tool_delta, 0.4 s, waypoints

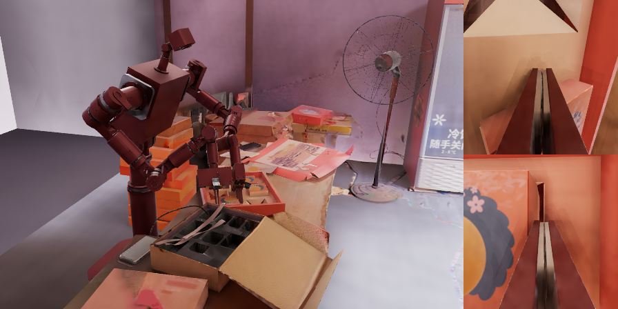R -61 792 1596, 10 91 -40, -99 3 -16, 0. L 35 798 1621, 9 72 -69, 13 -69 -71, 0. Camera 846, 0 34 94, 100 0 0

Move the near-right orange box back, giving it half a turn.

R512499475501500499500 L497518480501499500500
